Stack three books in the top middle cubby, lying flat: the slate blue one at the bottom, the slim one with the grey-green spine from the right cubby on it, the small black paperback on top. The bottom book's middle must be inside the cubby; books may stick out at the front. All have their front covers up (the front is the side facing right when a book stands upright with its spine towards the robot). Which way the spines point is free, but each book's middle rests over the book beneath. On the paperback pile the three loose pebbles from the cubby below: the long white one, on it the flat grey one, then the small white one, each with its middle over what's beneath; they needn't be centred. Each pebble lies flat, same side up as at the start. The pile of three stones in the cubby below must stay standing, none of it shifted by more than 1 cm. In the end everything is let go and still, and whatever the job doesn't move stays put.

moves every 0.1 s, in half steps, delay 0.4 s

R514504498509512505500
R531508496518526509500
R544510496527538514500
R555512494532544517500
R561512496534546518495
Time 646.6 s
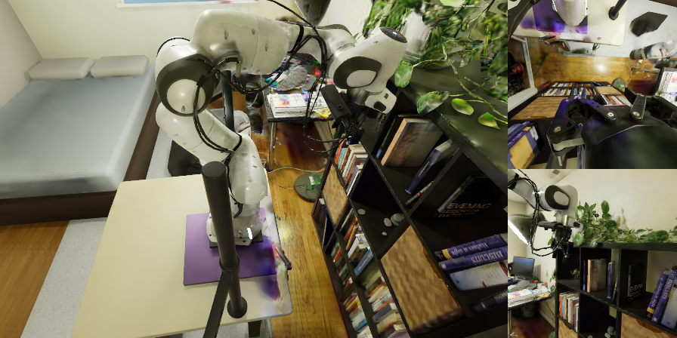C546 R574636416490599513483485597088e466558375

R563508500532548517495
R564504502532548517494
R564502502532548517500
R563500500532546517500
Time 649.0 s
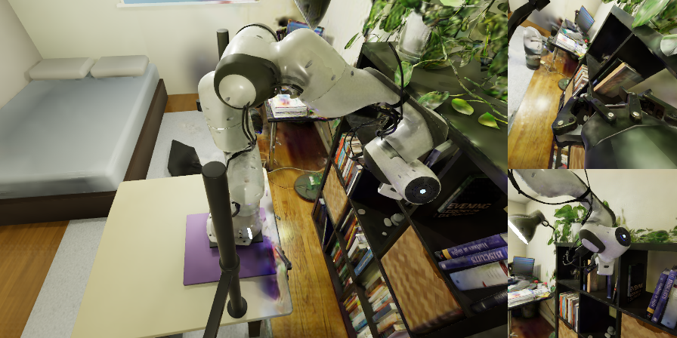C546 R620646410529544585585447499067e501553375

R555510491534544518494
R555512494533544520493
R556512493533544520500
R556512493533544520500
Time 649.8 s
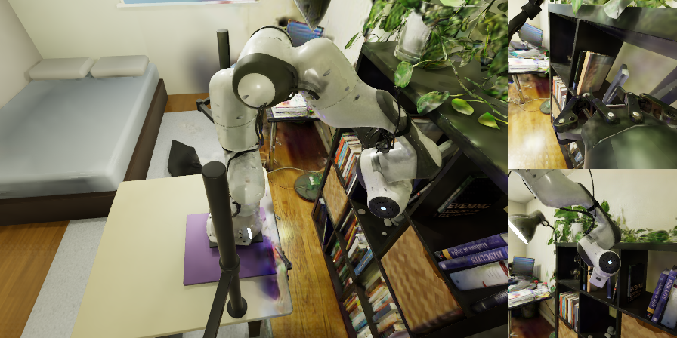C546 R635649406559526576580468449060e508554376

R532506497521526511495
R532504494520524510495
R534502496519524512495
R531502499517522511500
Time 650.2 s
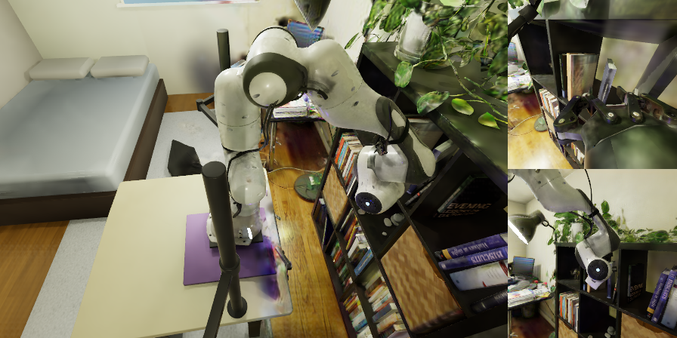C546 R643651404574520564567485427060e512555378

R526500502511516509500
R528500506508510506500
R528500509505506504500
R530500510505504504500
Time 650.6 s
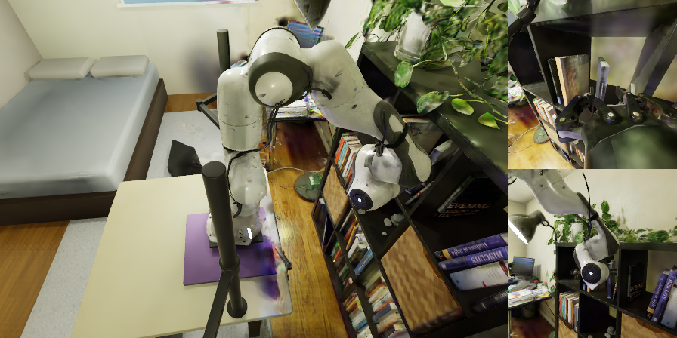C546 R646652403581517557558495419055e514555379

R529502512
R524502508
R520500507
R516498505
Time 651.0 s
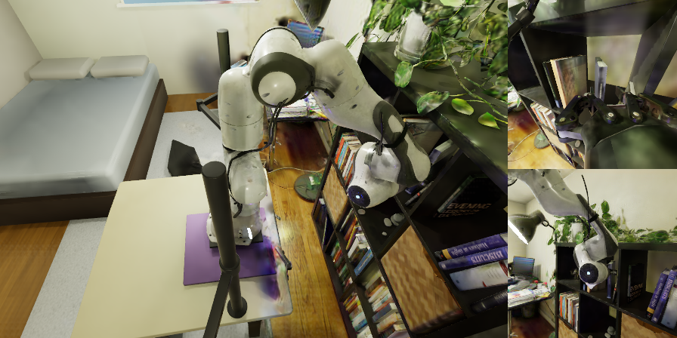C546 R648653403582517554555498417055e515555379

R515496504
R514496505
R512496504
R508498503
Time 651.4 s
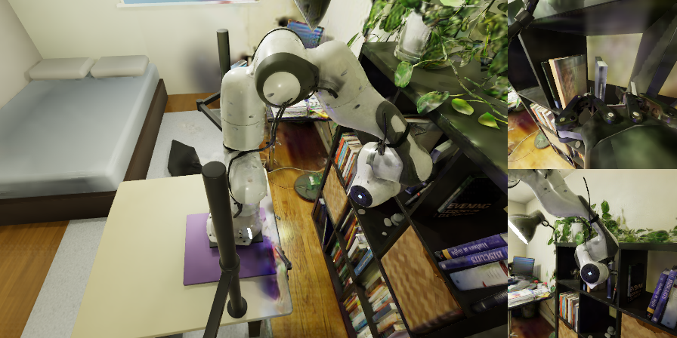C546 R650653404582517554555498417055e517556380

R504500501
hold
hold
hold
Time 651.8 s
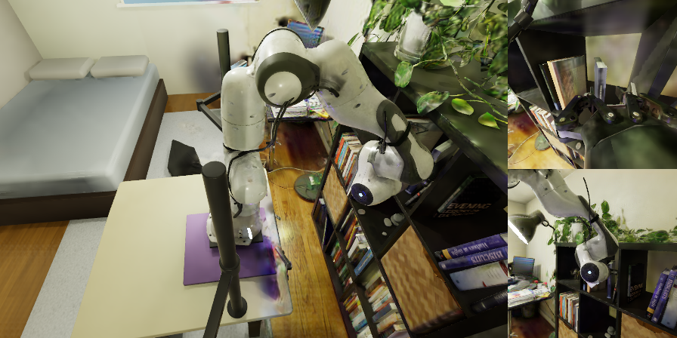C546 R651653405583517553554500416055e517556380

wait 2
R511500511498514499500
R522502524498526499500
R536506542497532498500
R541510554496532499500
R561516549493520500500
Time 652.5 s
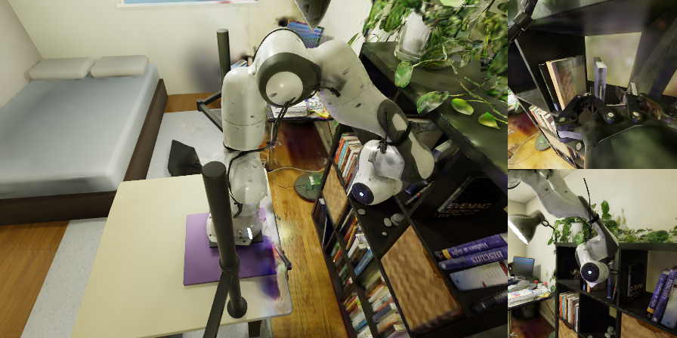C546 R652653404584518552553501415055e518556381

R579522538493510500500
R574520519493504500500
R572520508492502497500
R565520510491500498500
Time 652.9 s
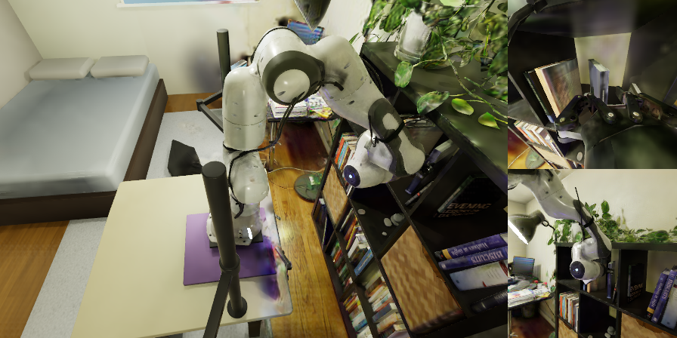C546 R656653409591517539539503408055e519556383

R551516509494500498500
R540510508494500498500
R525504504494500498460
R514500498496500499460
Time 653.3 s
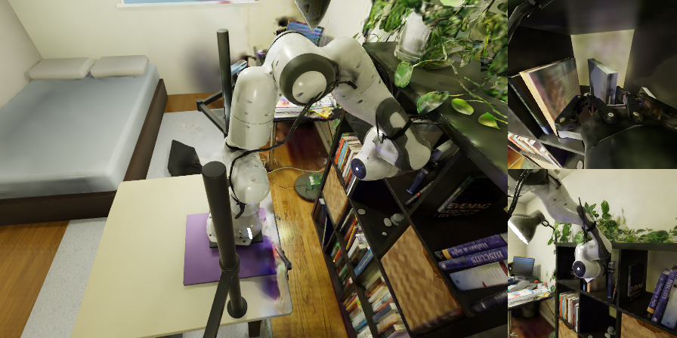C546 R666655415592517535535503406055e527560387

R508496496496500499460
R504496495497500498464
R502498491496500499474
R502498491497500498474
